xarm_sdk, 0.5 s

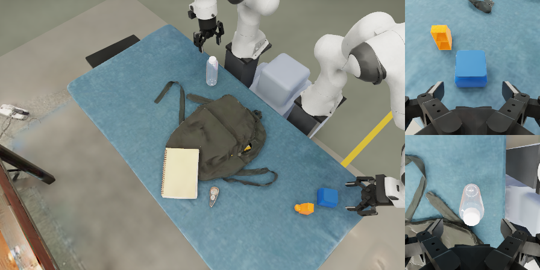R 285 -226 226, 3 21 -98, -99 13 0, 85. L 312 611 81, 35 -52 -78, -82 -57 1, 85. Camera 907 426 1093, -30 -35 -89, -75 66 0
right.set_servo_cartesian([284.8, -226.3, 226.3, -179.9, 11.9, -97.4])
right.set_gripper_position(849)
left.set_servo_cartesian([311.9, 611.2, 80.7, 178.9, -38.7, -54.4])
left.set_gripper_position(849)

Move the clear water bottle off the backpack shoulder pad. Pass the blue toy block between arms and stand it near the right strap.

right.set_servo_cartesian([288.9, -214.1, 171.4, -180.2, 12.1, -97.5])
left.set_servo_cartesian([330.6, 590.7, 34.7, 179.9, -38.0, -53.8])
